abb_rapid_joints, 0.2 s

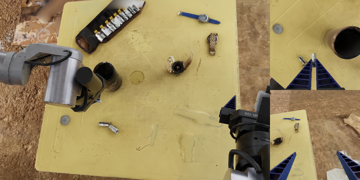R joints 2 -8 2 -120 -14 56 -95, 440 -203 166, 80 16 -57, 18 -98 -2, 103. L joints -59 60 -78 -112 57 77 -57, 306 233 99, 8 20 -98, 96 -29 1, 11. Camera 209 -135 857, 20 32 -93, 40 -89 -22
T_ROB_R: MoveAbsJ [1.6,-8.5,2.2,-120.0,-14.1,55.6,-95.3], vmax, fine, tool0;
T_ROB_R: g_MoveTo 103.4;
T_ROB_L: MoveAbsJ [-59.0,59.9,-78.0,-111.8,56.5,76.7,-56.8], vmax, fine, tool0;
T_ROB_L: g_MoveTo 11.1;

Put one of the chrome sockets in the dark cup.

T_ROB_L: MoveAbsJ [-61.1,64.2,-72.0,-106.0,68.1,73.9,-51.7], vmax, fine, tool0;
T_ROB_L: g_MoveTo 0.0;
